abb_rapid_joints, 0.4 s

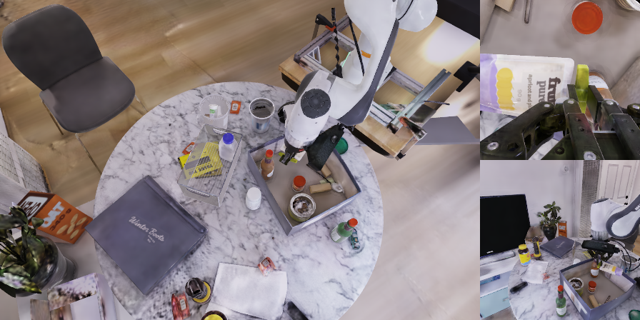R joints 8 15 3 -131 -11 141 96, 503 79 163, -7 -10 -99, 97 21 -9, 18. Camera 953 323 1073, -31 -34 -89, -73 68 0
MoveAbsJ [7.8,15.0,2.7,-130.8,-10.6,141.2,96.2], vmax, fine, tool0;
g_MoveTo 17.7;

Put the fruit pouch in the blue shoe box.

MoveAbsJ [7.9,18.7,2.3,-130.5,-10.8,144.1,101.6], vmax, fine, tool0;
g_MoveTo 0.2;
